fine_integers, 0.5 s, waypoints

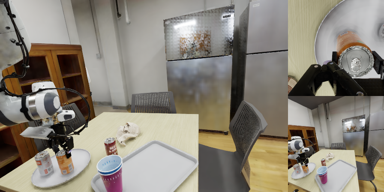R 418 229 95, 0 0 -100, -2 100 0, 59. Camera -20 -358 490, 91 33 -25, 31 -94 -11
41766,22906,9534,-300,31368,10,5858

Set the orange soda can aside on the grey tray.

39752,19737,13944,-302,31416,8,1879
